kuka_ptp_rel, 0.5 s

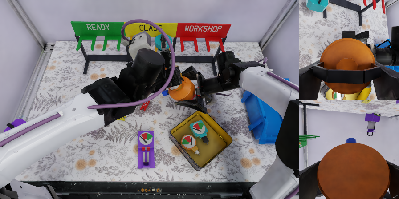R joints 7 110 78 -43 -53 101, 371 -98 154, 5 81 -58, -99 -2 -12, 98. L joints -49 96 83 -16 -22 -50, 360 -41 259, 82 -36 -44, -7 -83 55, 77. Camera 14 7 708, 50 0 -87, 1 -100 1

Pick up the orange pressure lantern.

R: PTP_REL {A1 0.02, A2 0.16, A3 0.38, A4 -0.35, A5 0.19, A6 -0.34}
R: GRIP(46.7)
L: PTP_REL {A1 0.00, A2 0.00, A3 0.00, A4 0.01, A5 -0.01, A6 0.12}
L: GRIP(35.4)
